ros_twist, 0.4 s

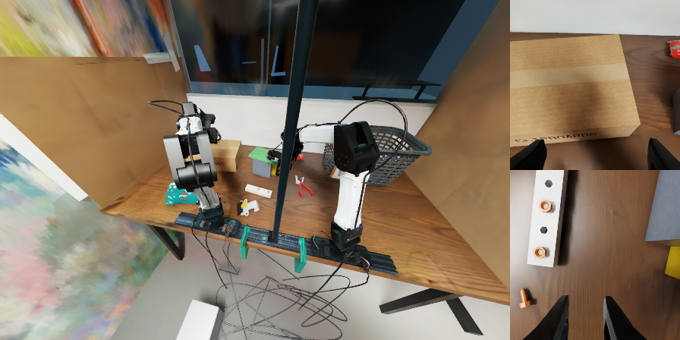R 307 20 127, 1 38 -92, 100 -3 0, 25. L 329 374 278, 81 1 -58, 2 -100 0, 69. Camera -296 9 621, 76 17 -63, 22 -98 0

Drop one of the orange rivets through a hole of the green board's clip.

right_twist: {linear: {x: -0.050, y: 0.096, z: -0.047}, angular: {x: 0.00, y: -0.01, z: 0.22}}
right_gripper: {position: 0.024}
left_twist: {linear: {x: 0.000, y: 0.000, z: 0.000}, angular: {x: 0.00, y: 0.00, z: 0.00}}
left_gripper: {position: 0.070}
